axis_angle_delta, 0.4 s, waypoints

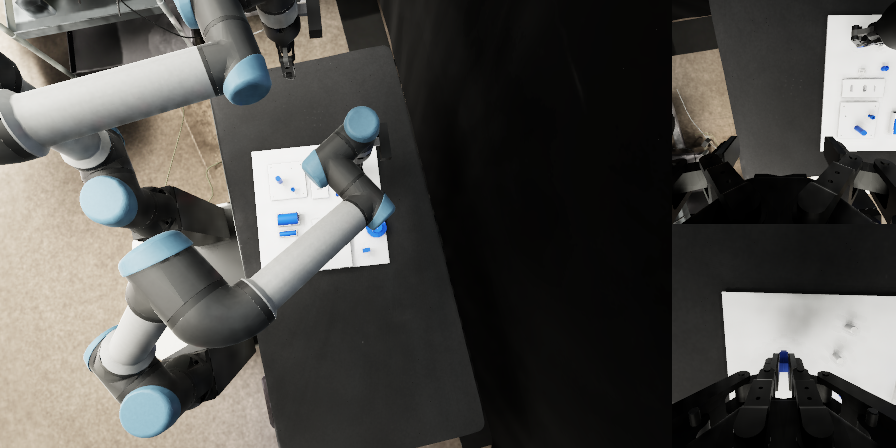R 625 244 59, 0 0 -100, -12 -99 0, 9. L 510 454 301, 0 0 -100, -15 -99 0, 85. Camera 500 -19 1081, 2 9 -100, 97 -25 0

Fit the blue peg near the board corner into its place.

right position: -10.2 1.6 -0.7; rotation: 0.00 -0.01 -1.00 0.9; gripper: 0.0
left position: 0.0 0.0 0.0; rotation: 0.28 0.41 0.87 0.1; gripper: 8.5
